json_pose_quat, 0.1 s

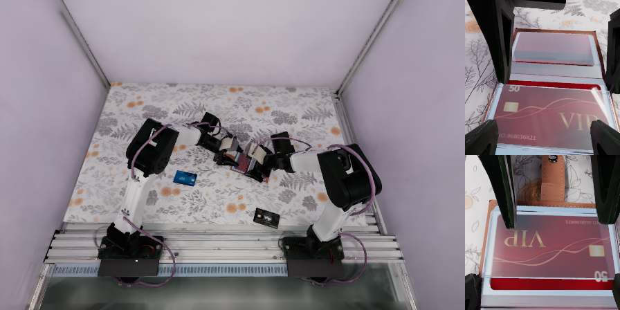R 319 -104 19, 27 63 -73, 94 -34 6, 92. L 349 -54 21, -24 -87 -43, -96 27 0, 66. Camera -110 4 850, 49 -4 -87, 0 -100 4
{"right": {"position": [0.319, -0.104, 0.019], "rotation": [0.188, -0.755, -0.543, -0.315], "gripper": 0.092}, "left": {"position": [0.349, -0.054, 0.021], "rotation": [0.425, 0.510, -0.674, 0.323], "gripper": 0.066}}

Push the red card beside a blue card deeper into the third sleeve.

{"right": {"position": [0.322, -0.103, 0.020], "rotation": [0.188, -0.756, -0.541, -0.316], "gripper": 0.093}, "left": {"position": [0.350, -0.051, 0.012], "rotation": [0.411, 0.525, -0.677, 0.313], "gripper": 0.065}}
